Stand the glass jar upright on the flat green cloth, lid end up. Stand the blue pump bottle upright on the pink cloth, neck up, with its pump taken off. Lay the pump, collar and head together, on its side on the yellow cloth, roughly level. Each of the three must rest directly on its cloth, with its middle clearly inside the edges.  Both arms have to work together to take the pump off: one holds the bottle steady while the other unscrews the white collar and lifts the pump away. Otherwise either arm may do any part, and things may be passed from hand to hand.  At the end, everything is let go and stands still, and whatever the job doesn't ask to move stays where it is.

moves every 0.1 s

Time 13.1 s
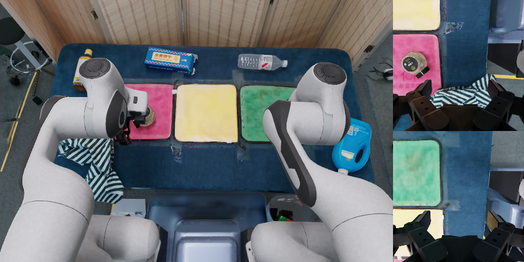C567 R567713345498600501498501400085e565628226 L443714347502600498499499400085e438628230

R508504499500496500477 L498505504500498499500
R515508497500493500477 L496510508501496499500
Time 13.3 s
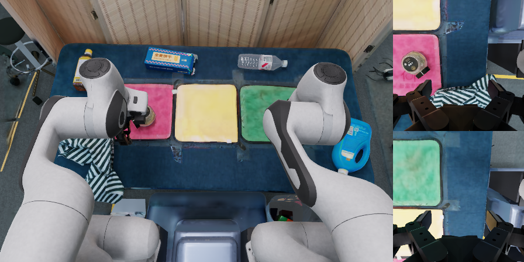C567 R567713345498600501499501400082e565628226 L443714347502600499499499400085e438628230

R535520493500484500480 L492518516501492497500
R554531489500476499495 L488528521501488496500
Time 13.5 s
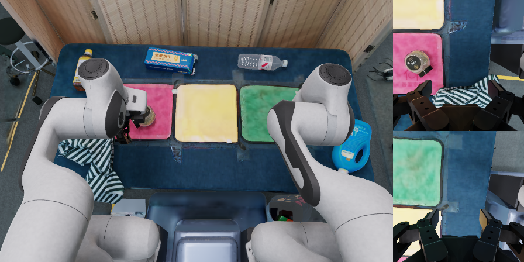C567 R571715344498600501508501400062e566628226 L442715350503600501502501400085e439628231

R568541485500470499500 L484540528500484494500
R574546483500467499500 L483548533500482492500
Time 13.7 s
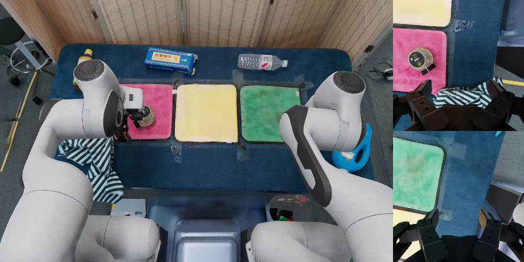C567 R579718343498600501519501402061e567628226 L440717352504600503507503400085e439627233

R574547482500465499500 L482554538499480492500
R574547483499465498500 L481557540499478492500
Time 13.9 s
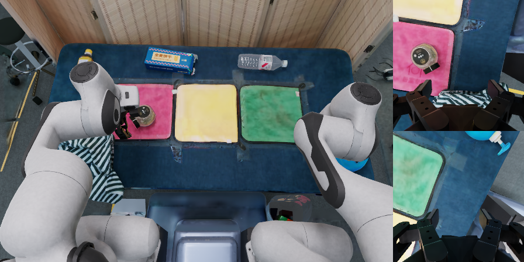C567 R593726339498600502540503408061e569628227 L437726359509599506518504402085e439623243

R572547485499465498500 L481558540499478492500
R572548486498465498500 L481558540499478491500
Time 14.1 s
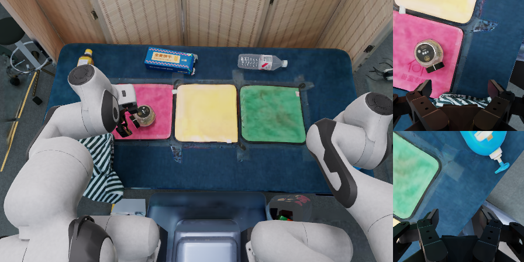C567 R604732337498600503556503417061e571627229 L434733364512599508528504404085e438621252

R572551486498464498500 L480557540500478492500
R572554486497464497500 L480557541500477492500
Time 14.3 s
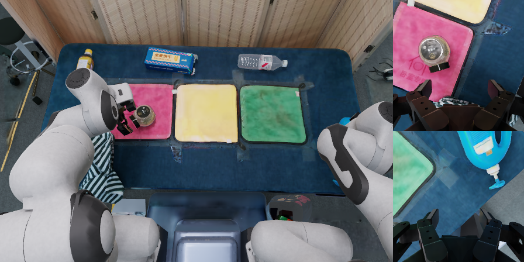C567 R614739335497600504570504429061e574626233 L432741369516598510538503408085e437621261

R572556486497464497500 L482554538500479493500
R571557487496464496500 L485552534500481493500
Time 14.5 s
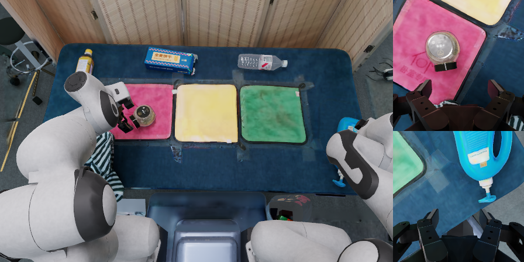C567 R624746332497600505582505443061e577624240 L429748374518597513549502413085e437621271

R563554491496468496500 L488547529500486495500
R556550493495472496500 L489542525500489496500
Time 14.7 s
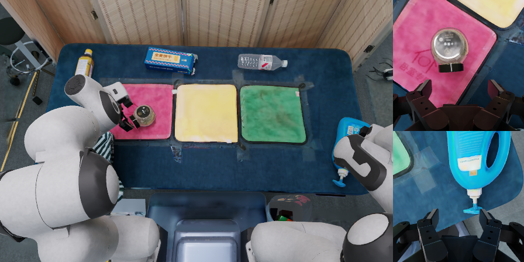C567 R632752330498600505589504454061e580623246 L428753376520597515555501416085e437621278

R542540497495482496500 L491535521499494498500
R534532499495490497500 L493529518499497499500
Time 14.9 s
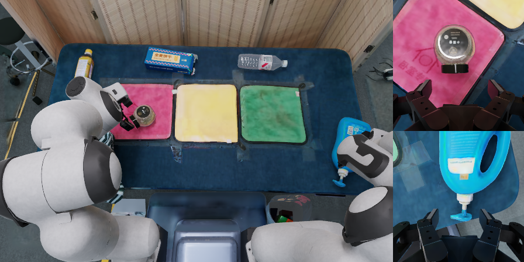C567 R638758329498600504594504465061e582622256 L427758379521597515559500419085e437623284

R522521501496495497500 L495520513
R514512501496497498500 L497513510
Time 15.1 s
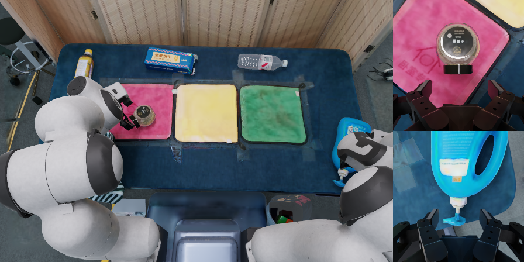C567 R642762329499600502595502468061e582622264 L426760380521597515559500419085e437624288

R508506501497499498500 L499509507
R504503501 L499507505
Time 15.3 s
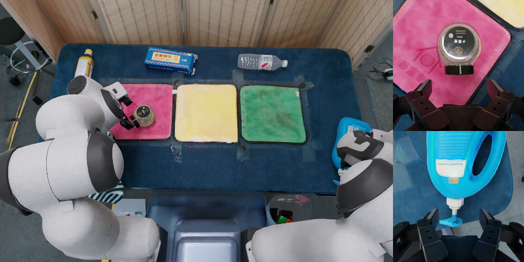C567 R643763329500600500595500469061e582622268 L426761381521597515559499420085e437624289

R502502501 L499506504
R501502500 L499507504
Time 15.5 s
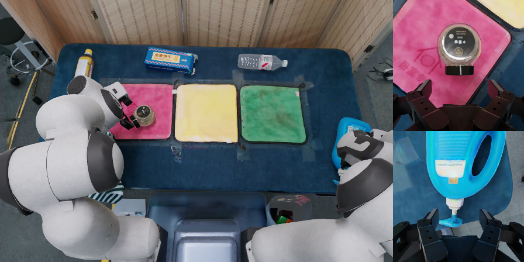C567 R643763329500600500595500468061e582622268 L426761381521597515559500420085e437624289

R501503500 L499507503
R501502500 L499506503
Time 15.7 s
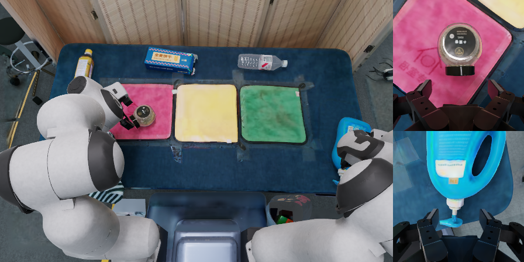C567 R643763329500600501595500468061e582622268 L426762382521597515559500419085e437624290

R502502500 L499504502
R502502500 L500502501
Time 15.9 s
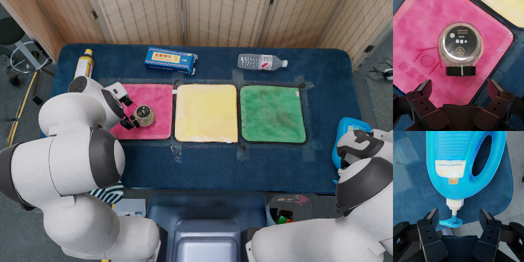C567 R643763329500600500595500468061e582622269 L425763382521597515559500419085e437625291

hold
hold
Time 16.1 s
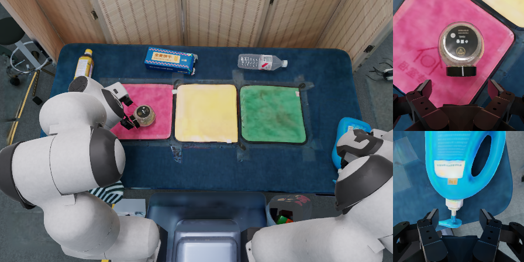C567 R644764329500600500595500468061e582622270 L425763382521597515559499419085e437625292

L500498499
L500498499
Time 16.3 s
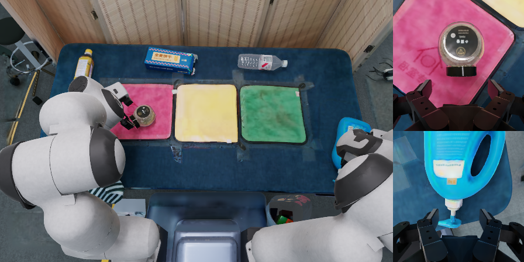C567 R644764329501600499595499468061e582622271 L425763382521597515559500419085e437625292

L500498499
L500498499
L501498499
L501498499
L501498499
R496505500501502500500 L502504500
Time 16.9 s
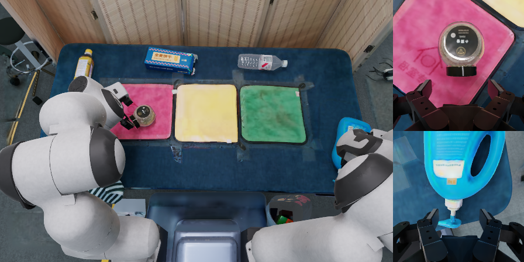C567 R644764329500600500595499468061e582622271 L425763382521597515559500419085e437625292

R493510501501503500500 L504510501
R491523500500504500500 L507522502500499500500
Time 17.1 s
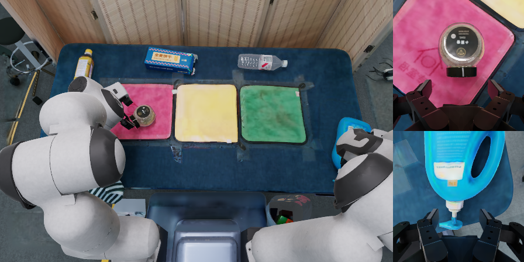C567 R643764330500600502594501466061e581623272 L426763383521596516560500420085e437625292

R491536498499505500500 L510535503
R495541495497503499500 L510541504
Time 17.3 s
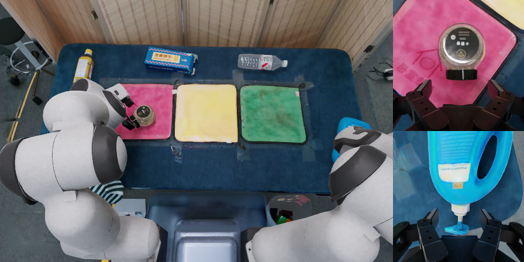C567 R641768331497600505593504463061e580623277 L427766383522596517560500420085e438626295

R500542492494501497500 L510543504
R502536492494500497500 L508537506
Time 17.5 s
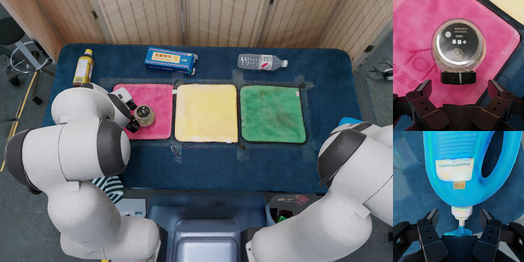C567 R641774330499600503593502463061e578625287 L428772382521596516560500420085e438628299

R503528494495500498500 L506529507
R504516497 L504519507
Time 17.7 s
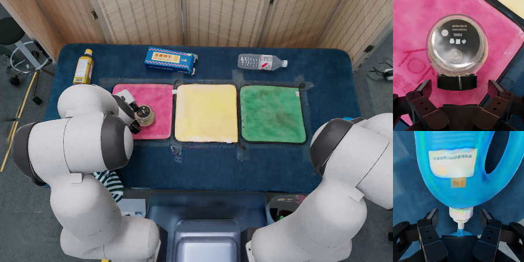C567 R640778329500600501593500463061e577627293 L429775383521597515560500420085e439630302

R504507500 L502511506
R503501501 L501506505
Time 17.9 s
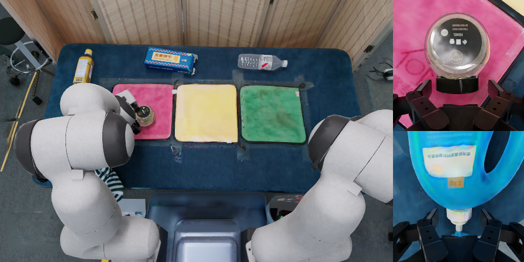C567 R641779329501600499593499463061e577629296 L429777383520597515560500420085e439630304

R502499502 L501504505
L501504504
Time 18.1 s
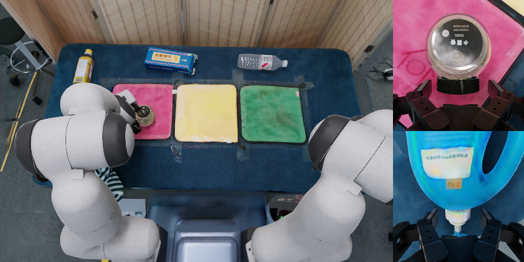C567 R642779329501600499593499463061e577629296 L430777384520597515560500420085e439631304

L501505503
L500505502
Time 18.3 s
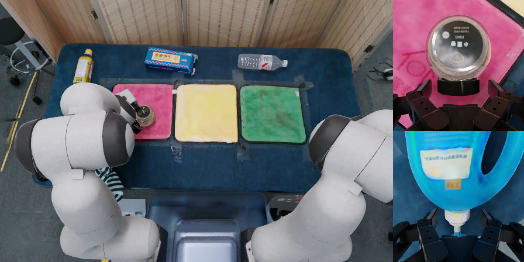C567 R642779329501600499593499463061e578629296 L430777384521597515560500420085e439631304

L500505502
R498500501 L499504501
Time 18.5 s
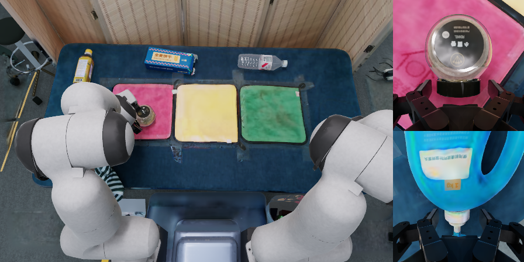C567 R642779329501600500593499463061e578629296 L430778384521597515560500420085e439631305

R498499501 L499502501
R498499501
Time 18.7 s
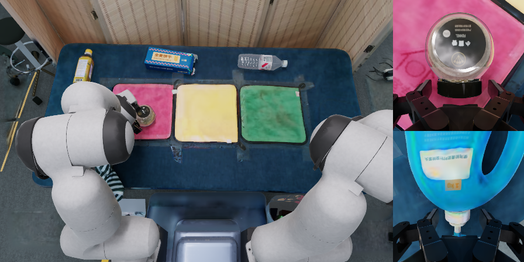C567 R642780329501600500593499463061e578629296 L430779384521597515560499420085e438631306

hold
L500498500
L501498499
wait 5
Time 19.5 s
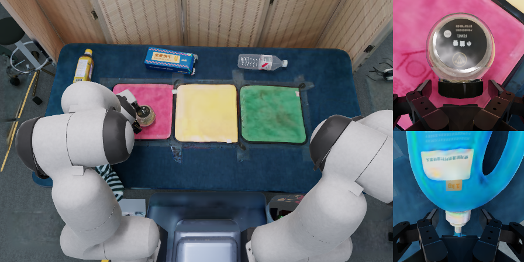C567 R642779329500600500593500463061e578629295 L430779384521597515560499420085e438632306

hold
hold
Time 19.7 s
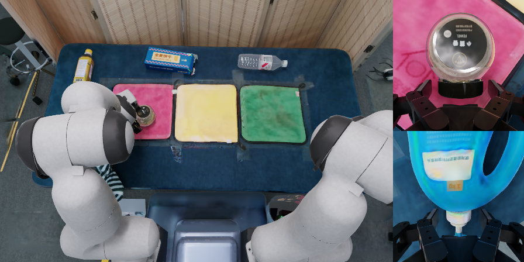C567 R641779329500600500593500463061e578629295 L430779384521597515560499420085e438632306

hold
hold
R500500498500500500460 L500498499501500500460
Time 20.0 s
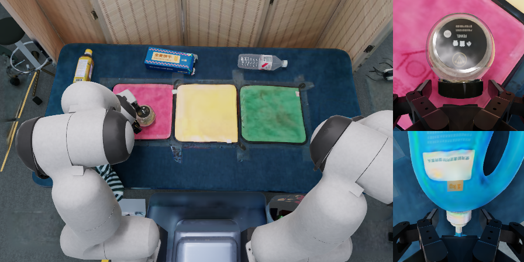C567 R641779329500600500593500463060e578629295 L430779384521597515560499420084e438632306

R500500498500500500460 L501497499501500500460
R500500498500500500460 L501496498500500500460
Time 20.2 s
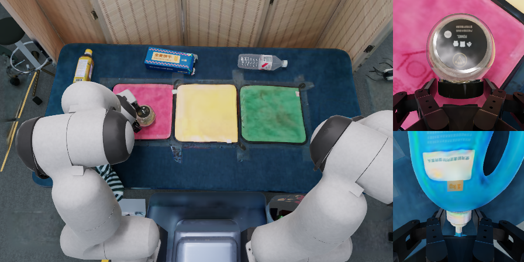C567 R641779329500600500593500463038e578629295 L430778385521597515560500420065e438632306

R500500498500500500460 L501496498500500500460
R500500498500500500467 L500496498500500500460
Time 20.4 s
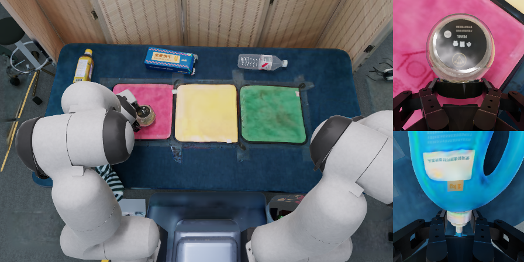C567 R641779329500600500593500463033e578629295 L430778385521597515560500420061e438632306

R500500498500500500467 L500496498500500500460
R499487499499500500467 L503484498500500500460
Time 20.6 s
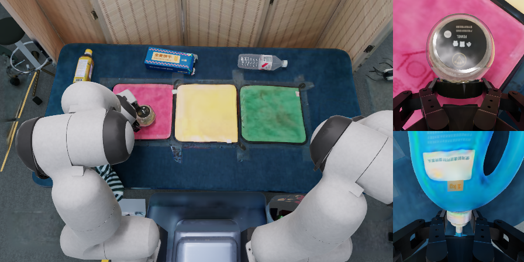C567 R642779329500600500593500463033e578628295 L430778385521597515560500420061e439631306

R498474499498501501490 L506471499
R490453501493506504490 L511462499494495499490
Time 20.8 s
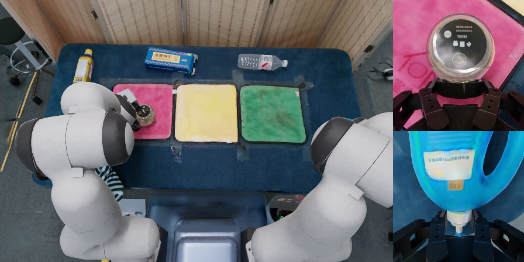C567 R642776327500600496593499463033e578627291 L430776385520597515560500420061e439631304

R481437507489511506490 L515455498488489498490
R468425514485516510490e522483408 L529451498481482498490
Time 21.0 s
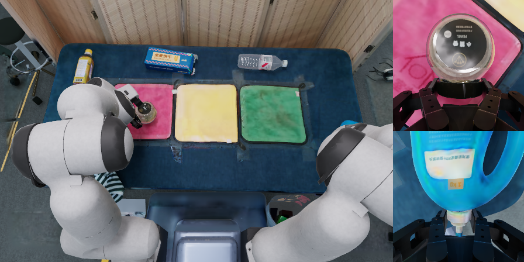C567 R641772326498599490592498461033e578625285 L432773385520597512562497422061e439629301

R463417519483519512490e520490426 L541450501476478498490
R462419521481520513490 L553457505473476498490
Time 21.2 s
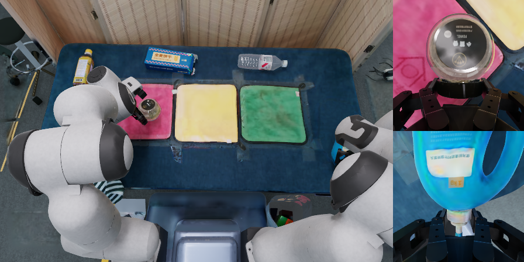C567 R633761327487597480588502452033e581623273 L438766384521598503569487429061e440627297

R466427520479519513490 L559466509472476499490
R465440518477518512490 L560479510471476500490
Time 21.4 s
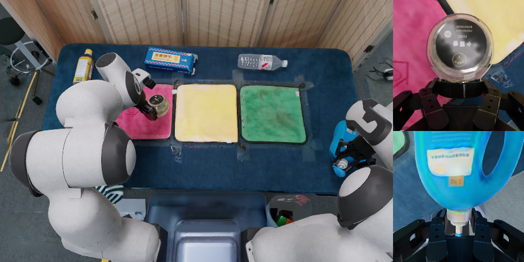C567 R626749329475593474582506444033e583622266 L448759384525597493577476441061e441626295

R461450520475518513490 L559489511470476501490
R458459522475518514490 L559498513469476502490
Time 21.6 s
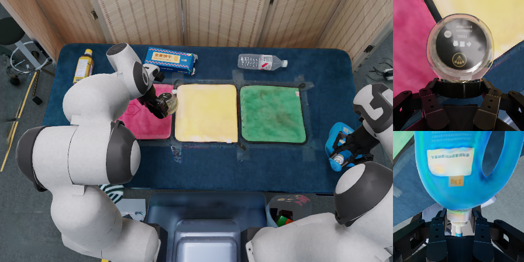C567 R619740330462587468576509435033e582622268 L459755384528594482582467454061e443627297

R457465523474517514490 L560504516468475502490
R456470524474517514490 L563505519468475501490
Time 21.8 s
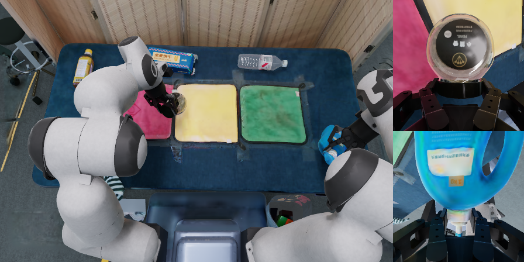C567 R608731333446575462567510426033e578623277 L471754385532590470588460474061e447631304

R455471524474517515490 L565504520468475500490
R452472525477517517490 L565502520468475500490
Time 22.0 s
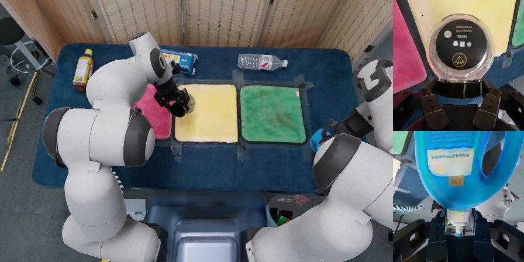C567 R600726335435564459559509420033e576624285 L482754386537584461589456491061e449635310

R451471524479517520490 L565500519468475500490
R449470523481518521490 L565499518468476501490
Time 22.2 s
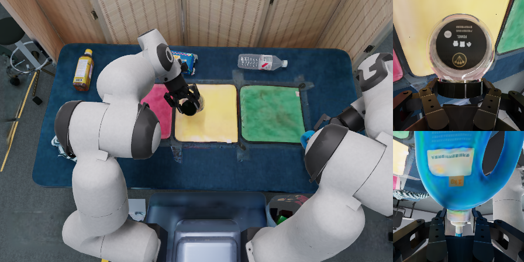C567 R591721338424552460551509415033e574626290 L493753388544577454589455509061e452640316

R447468522482518522490 L565498517468476501490
R449469521483517521490 L566497517468477501490
